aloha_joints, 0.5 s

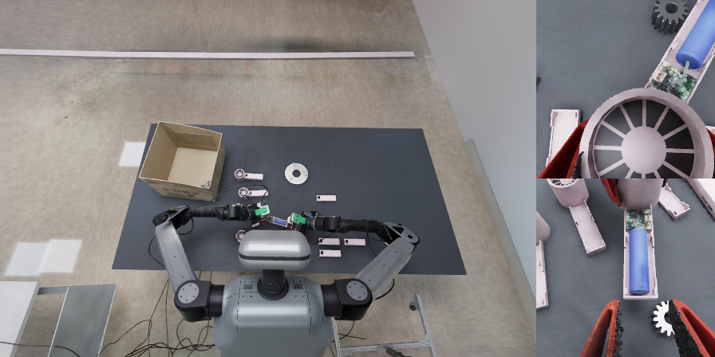R joints 12 123 -40 -42 -42 16, 306 -110 123, 19 69 -70, 96 -28 -2, 33. L joints -16 144 -54 38 57 -18, 351 36 91, 15 -56 -82, -97 -24 -1, 57. Camera 73 28 1246, 39 -2 -92, -1 -100 2
[-0.271, 2.518, -0.941, 0.668, 0.987, -0.312, 0.59, 0.207, 2.149, -0.695, -0.729, -0.739, 0.285, 0.34]

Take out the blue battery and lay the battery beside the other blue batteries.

[-0.271, 2.518, -0.941, 0.668, 0.987, -0.312, 0.17, 0.234, 2.307, -0.718, -0.805, -0.842, 0.418, 0.34]
